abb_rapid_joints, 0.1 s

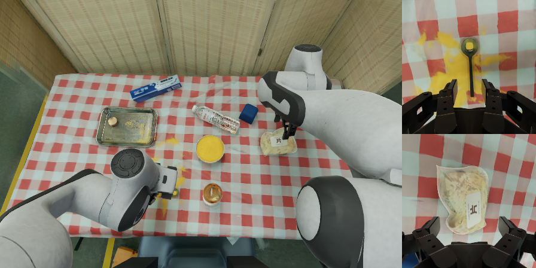R joints -10 34 1 -99 -7 114 34, 573 -361 93, -34 -5 -94, -94 -10 34, 85. L joints -14 -1 -8 -158 0 156 32, 359 106 91, -2 1 -100, -99 16 2, 36. Camera 252 -52 865, 37 0 -93, -1 -100 0
T_ROB_R: MoveAbsJ [-9.7,34.5,1.0,-98.7,-6.7,114.1,33.8], vmax, fine, tool0;
T_ROB_R: g_MoveTo 84.7;
T_ROB_L: MoveAbsJ [-13.8,-1.2,-8.1,-157.9,0.2,155.7,32.3], vmax, fine, tool0;
T_ROB_L: g_MoveTo 36.0;

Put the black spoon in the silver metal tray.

T_ROB_R: MoveAbsJ [-9.7,34.6,1.0,-98.5,-6.9,113.7,33.7], vmax, fine, tool0;
T_ROB_R: g_MoveTo 84.6;
T_ROB_L: MoveAbsJ [-14.7,-0.4,-9.1,-158.5,-0.8,158.1,28.9], vmax, fine, tool0;
T_ROB_L: g_MoveTo 36.1;
